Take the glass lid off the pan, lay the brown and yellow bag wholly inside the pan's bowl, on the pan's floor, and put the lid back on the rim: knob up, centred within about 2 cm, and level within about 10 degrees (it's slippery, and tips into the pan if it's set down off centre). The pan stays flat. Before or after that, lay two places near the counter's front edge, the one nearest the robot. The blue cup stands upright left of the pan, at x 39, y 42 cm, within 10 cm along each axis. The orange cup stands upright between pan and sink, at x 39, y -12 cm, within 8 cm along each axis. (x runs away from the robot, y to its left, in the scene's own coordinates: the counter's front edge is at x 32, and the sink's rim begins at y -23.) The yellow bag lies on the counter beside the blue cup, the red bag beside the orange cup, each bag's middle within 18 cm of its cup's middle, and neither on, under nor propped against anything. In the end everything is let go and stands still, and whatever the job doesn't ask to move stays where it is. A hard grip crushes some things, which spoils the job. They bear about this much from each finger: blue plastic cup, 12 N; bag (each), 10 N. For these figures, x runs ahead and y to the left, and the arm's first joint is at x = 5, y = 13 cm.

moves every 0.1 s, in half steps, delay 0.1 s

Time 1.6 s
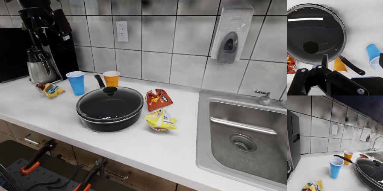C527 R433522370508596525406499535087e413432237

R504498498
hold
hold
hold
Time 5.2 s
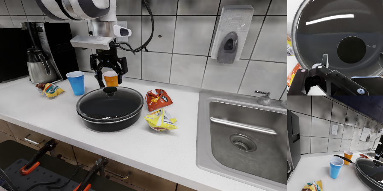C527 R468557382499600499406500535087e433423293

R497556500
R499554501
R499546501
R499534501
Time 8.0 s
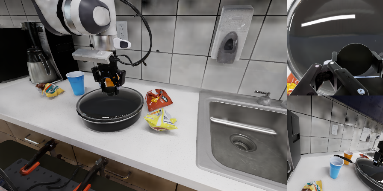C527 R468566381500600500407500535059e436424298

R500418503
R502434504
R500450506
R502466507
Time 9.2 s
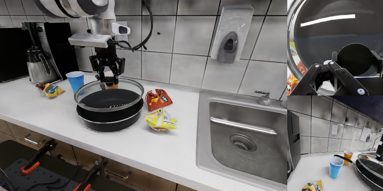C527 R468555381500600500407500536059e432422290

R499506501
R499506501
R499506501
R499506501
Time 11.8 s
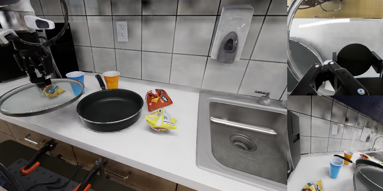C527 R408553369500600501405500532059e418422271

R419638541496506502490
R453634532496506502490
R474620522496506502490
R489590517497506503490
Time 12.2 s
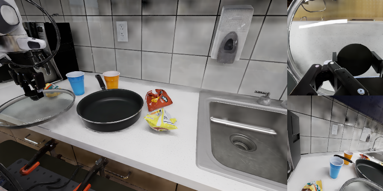C527 R395569373500600500405500532059e420423292

R497564514
R503540511
R506526508
R506516506
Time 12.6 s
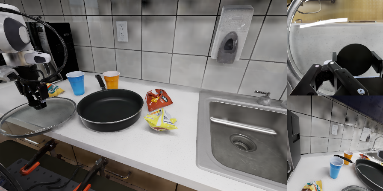C527 R394580374498600498406499533059e423426306

R506512503
R504506501
R506504500
R506502500503502497528
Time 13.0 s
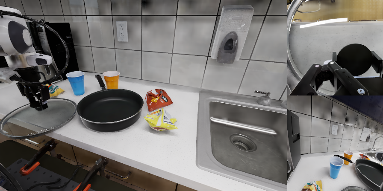C527 R394581375498600498406499534059e423427308

R506502500503502497528
R504502498503502497528
R507504493500502497520
R505508489500502497511
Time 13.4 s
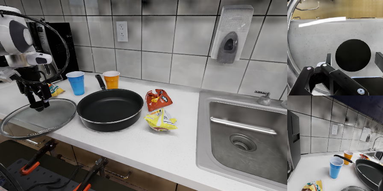C527 R394581376498600500406499534081e424427308

R504508487
R503506486
R500506489
R498502493
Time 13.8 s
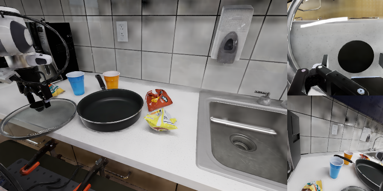C527 R395581375500600499406500535087e424427308

hold
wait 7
R500486500
R500472500
R492448517
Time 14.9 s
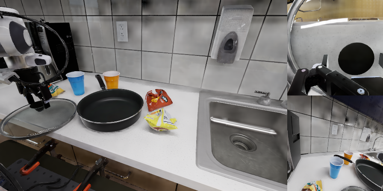C527 R395581375499600500406500535087e423427307

R485428530497500500500
R463432573490500502500
R444442613487502505500
R428468644482504507500
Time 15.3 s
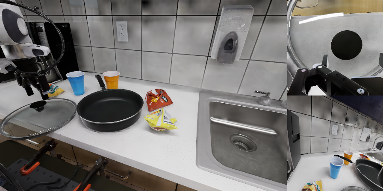C527 R393572381500600501407500537087e422426304

R414494662476510510500
R409520670473512513500
R409534676472512512500
R421542663476510510500
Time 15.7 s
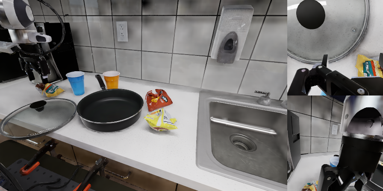C527 R382565402497600495408499540087e423431315

R432540649479510508500
R450536613483506506500
R464530584487504502500
R479524554490502502500
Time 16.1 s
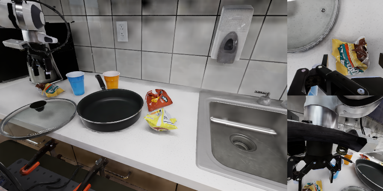C527 R373568420492599488410498544087e422443333

R489518531493502499500
R498514517493502499500
R502512510
R504512507
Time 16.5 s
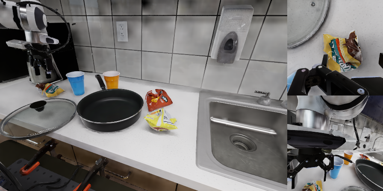C527 R370569425491599487411498545087e421448337

R503514506
R503514506
R502512504
R500506503
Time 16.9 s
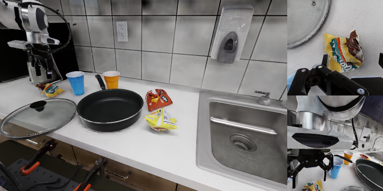C527 R371570425492598485411500545087e421450338

hold
hold
R499494499
R500496497
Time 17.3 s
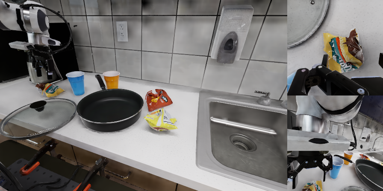C527 R371571426492598484411500545087e421451339

R501496496
R503498497
R503498497
R503498497
R503498497
R503498497
R501512499
R499526499500502500500
R497552500
R496576502
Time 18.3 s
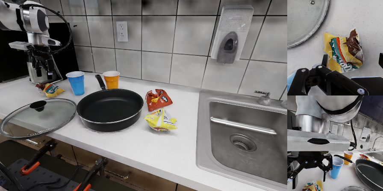C527 R371571425492598484411501545087e421451340

R492582506
R490578507
R492560509
R490544510
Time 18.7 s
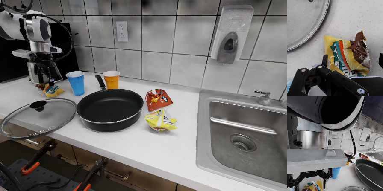C527 R371581424493598483411502546087e420455342

R490530513
R490522513
R490516513
R492514514
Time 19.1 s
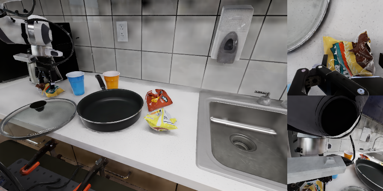C527 R371584424493598482411502546087e420457344

R492514514506502503460
R492514514506502503460
R493512510504502501460
R496510504501500501468
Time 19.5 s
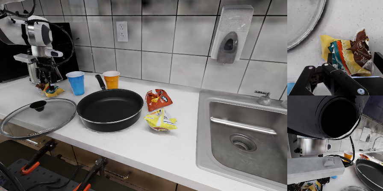C527 R370585425492598484411500546068e420457344

R497504503500500500478
R497500503500500500488
hold
hold
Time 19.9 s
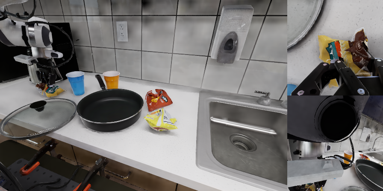C527 R370586426492598485411500546041e419458344

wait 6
R501494499
R501488499
R503472497
R503456494
R511426480
R519398463
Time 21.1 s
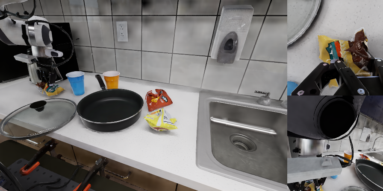C527 R370584427492599485411500546041e419457344

R535386426
R554384389497498503500
R565406368
R571430363497494503500
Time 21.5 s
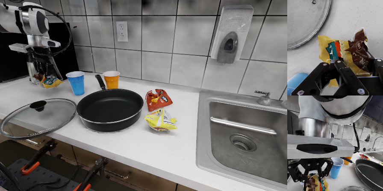C527 R373571423493599486412500547041e421448337

R560454383497494503500
R543472406499496504500
R524486434500496506500
R512492456500496506500
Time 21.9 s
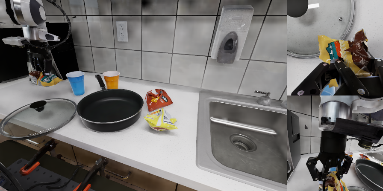C527 R381564410494599484411502546041e424437326

R506494470502496507500
R502494477502496507500
R501494482502498507500
R501492482502498507500
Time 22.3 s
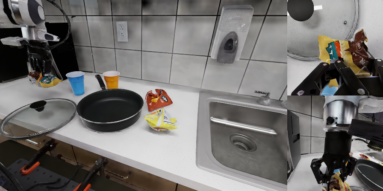C527 R382564407494599484411502546041e424436323

R504492484
R503494489
R501496493
hold
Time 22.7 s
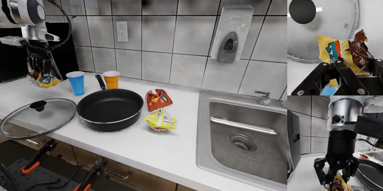C527 R382563405492598485411500545041e424434321

hold
R497502503
R499502504
R499502504
R499502504
R499502504
R499502504
R499502504
R499502504
R505500491
R514498480
R538492443500498500500
